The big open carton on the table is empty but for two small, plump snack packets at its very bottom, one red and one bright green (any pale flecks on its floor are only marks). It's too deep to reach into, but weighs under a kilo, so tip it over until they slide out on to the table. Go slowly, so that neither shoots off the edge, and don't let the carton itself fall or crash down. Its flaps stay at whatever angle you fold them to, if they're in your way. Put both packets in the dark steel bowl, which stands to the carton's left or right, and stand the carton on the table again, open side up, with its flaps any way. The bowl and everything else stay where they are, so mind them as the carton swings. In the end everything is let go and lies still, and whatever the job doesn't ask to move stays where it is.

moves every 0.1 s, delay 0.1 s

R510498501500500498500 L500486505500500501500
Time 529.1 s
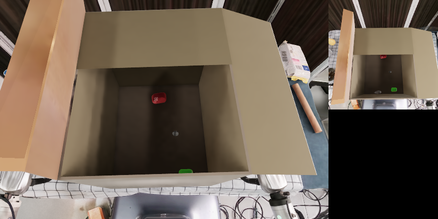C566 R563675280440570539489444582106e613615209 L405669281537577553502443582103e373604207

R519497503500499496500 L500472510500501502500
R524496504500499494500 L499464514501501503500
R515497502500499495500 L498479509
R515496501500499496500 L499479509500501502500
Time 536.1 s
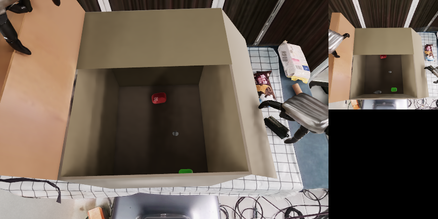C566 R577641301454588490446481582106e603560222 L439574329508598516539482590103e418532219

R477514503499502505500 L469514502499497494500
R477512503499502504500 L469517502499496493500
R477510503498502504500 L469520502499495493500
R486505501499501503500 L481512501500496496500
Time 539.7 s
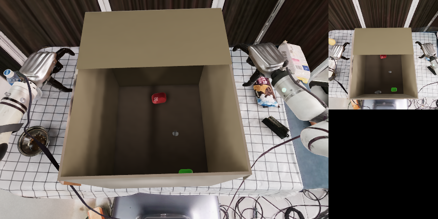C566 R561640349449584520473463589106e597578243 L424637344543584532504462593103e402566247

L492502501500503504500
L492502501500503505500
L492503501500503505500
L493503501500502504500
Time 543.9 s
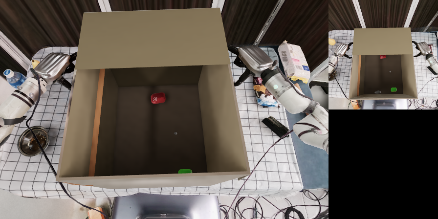C566 R554648353433574509471463588106e592590251 L429648349551583521520465591103e402583253

R498499500 L502499500
R498499500 L502499500
R498499500 L502499500
R498499500 L502499500
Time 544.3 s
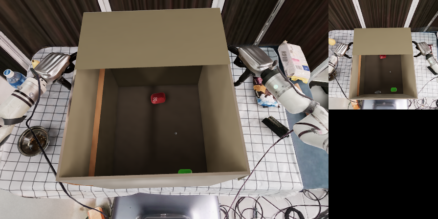C566 R554647353433574509471463588106e592590251 L429648350551583521520465591103e402583253

R498499500 L502499500
R495499500 L505499500500501499500
R492499500 L509499499500502499500
R489499499 L511499499
R486499498 L513499499
R487495498500497502500 L513495499
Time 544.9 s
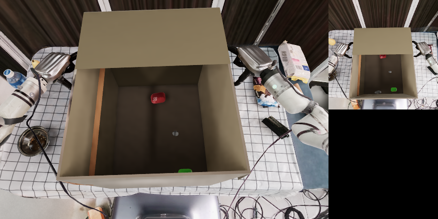C566 R553648354434575510472463588106e592590251 L429648350551583521520465592103e403583253

R488492498500497502500 L512492499500503499500
R488487498501496501500 L511487499501504499500
R487482499501496502500 L510484499501504500500
R487477500502495501500 L509480500501504500500
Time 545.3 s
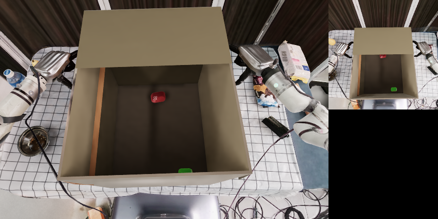C566 R554646354433574509472464589106e592588251 L430646350552583520520466592103e403581253

R487474500502495502500 L510478500501504499500
R487472500503495502500 L509477500502504499500
R486470500503495502500 L509476500502504499500
R486468500503496502500 L509475499501504500500
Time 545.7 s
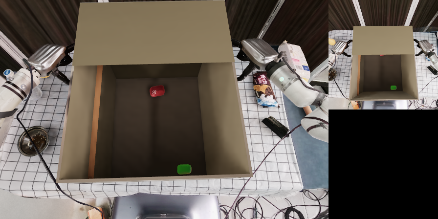C566 R554640354433574507470465589106e592584250 L430638350553583519521465591103e403576252

R487466500503496502500 L509473500501504500500
R486467499502496503500 L509473500501504499500
R486468499502496502500 L509473500502504500500
R486467500502496502500 L509472500502503500500
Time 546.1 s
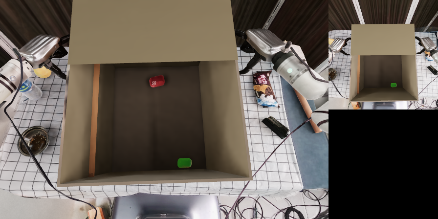C566 R554630354433574507470464588106e591578249 L430629351553583518523465591103e404571251

R486467500502496502500 L510472500501503499500
R486468500503496501500 L510474499501503499500
R486467500503496502500 L509474500502503500500
R486476499503497503500 L510483499502502499500
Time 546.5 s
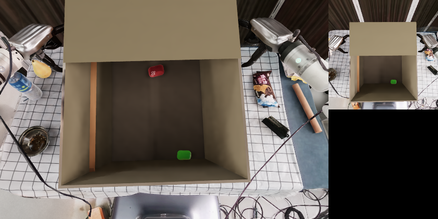C566 R554621355433574507469464588106e589573249 L429620351553583518524465591103e405566249

R486485498503497502500 L510492499
R485490497501497503500 L509496499500502498500
R486491498501497503500 L510495499501503498500
R486492498501496503500 L510496499501503499500
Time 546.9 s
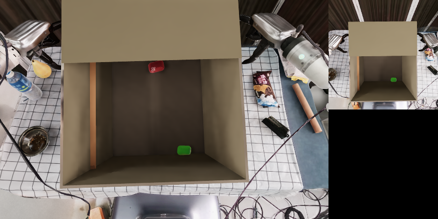C566 R554618355434575508469463588106e589571248 L429618351552583519523465591103e405564249

R487492498501496503500 L510496498501503498500
R486492498502497502500 L510496498501503498500
R486492498502497503500 L510496498501503498500
R486492497501497504500 L510496498
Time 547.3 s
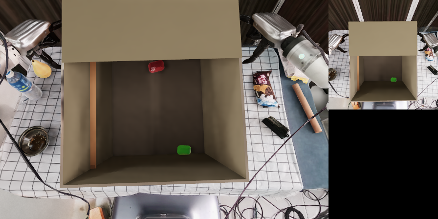C566 R554618355434575508469463588106e589571248 L429617352552583519524465591103e405564249

R486492497501496503500 L510496498
R486492497501496503500 L510496498
R486492498502496503500 L510496498
R486492498502496503500 L509497498
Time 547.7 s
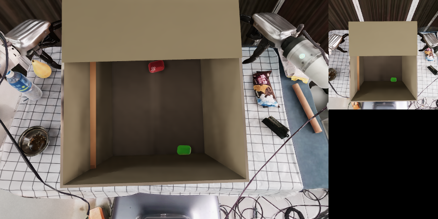C566 R554618355434575508469464588106e589571248 L429617352552583519524465590103e405565249

R485492497502497503500 L509497498
R485491497501497503500 L509497498
R486491497501497504500 L510496498
R486492497502496502500 L510496497
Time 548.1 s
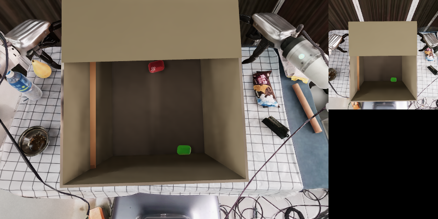C566 R554618355434574508469463588106e589571248 L429617352552583519524465590103e405565249

R486492497501496503500 L510496497
R486492497501496503500 L510496498
R486492498502496503500 L510496498
R486492498502497503500 L510496498
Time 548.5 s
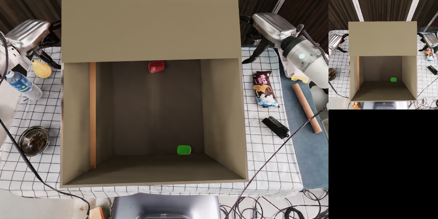C566 R554618355434574508469463588106e589571248 L429617352553583519524465591103e405565249

R486492497502497503500 L510496498
R486492497501497503500 L510496498
R486492497501496503500 L510496498
R486492498501496503500 L510496498
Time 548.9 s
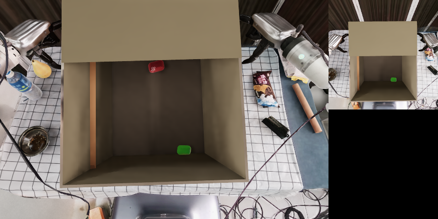C566 R554618355434574508469463588106e589571248 L429617352553583519524465591103e405565249

R486492498501496503500 L510496498
R486492497502497503500 L510496498
R486492497502497502500 L510496498
R486492497501497504500 L510496498
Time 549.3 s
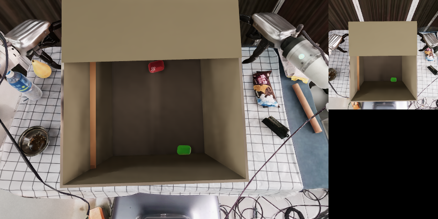C566 R554618355434575508469463588106e589571248 L429617352553583519524465590103e405565249

R486492498501496503500 L510496498
R486492498501496503500 L510496498
R486492498502496502500 L510496498
R486492497502497503500 L510496498
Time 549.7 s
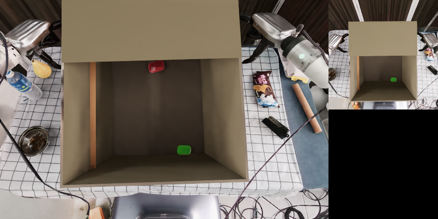C566 R554618355434574508469463588106e589571248 L429617352553583519524465590103e405565249

R486492497501497503500 L510496498
R486492497501497504500 L510496498
R486492498501496503500 L510496498
R486492498501496503500 L510496498
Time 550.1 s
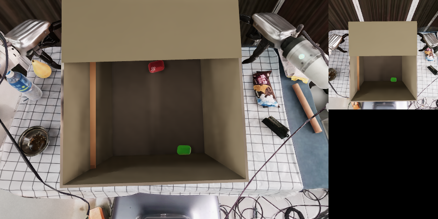C566 R554618355433574508469463588106e589571248 L429617352553583519524465590103e405565249

R486492498502496502500 L510496498
R486492497502497502500 L510496498
R486492497502497503500 L510496498
R486492497501497503500 L510496498
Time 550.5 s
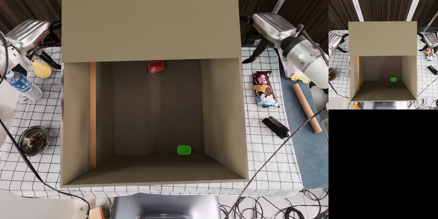C566 R554618355434575508469463588106e589571248 L429617352553583519524465590103e405565249

R486492497501496503500 L510496498
R486492497501496503500 L510496498
R486492498501496503500 L510496498
R486492498501497503500 L510496498
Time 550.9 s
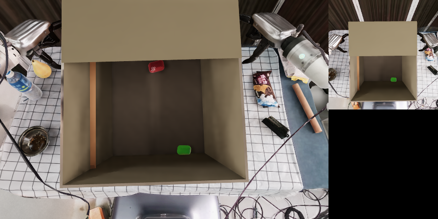C566 R554618355434574508469463588106e589571248 L429617352553583519524465590103e405565249

R486492498502497502500 L510496498
R486492497502497503500 L510496498
R486492497501496503500 L510496498
R486492497501496504500 L510496498
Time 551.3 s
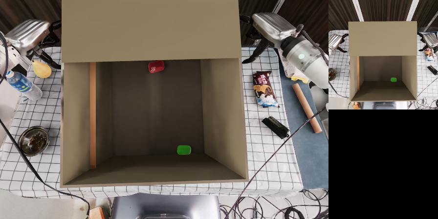C566 R554618355434575508469463588106e589571248 L429617352553583519524465590103e405565249

R486492498502496502500 L510496498
R486492498502497503500 L510496498
R486492498501497503500 L510496498
R486492497501497504500 L510496498
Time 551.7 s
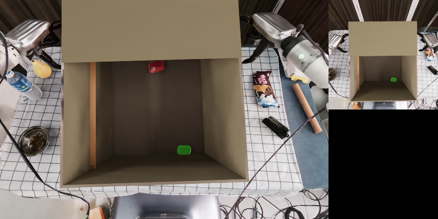C566 R554618355434575508469463588106e589571248 L429617352553583519524465590103e405565249

R486492497502496502500 L510496498
R486492497501496503500 L510496498
R487483497501497503500 L510490498
R487474498502497502500 L509483498
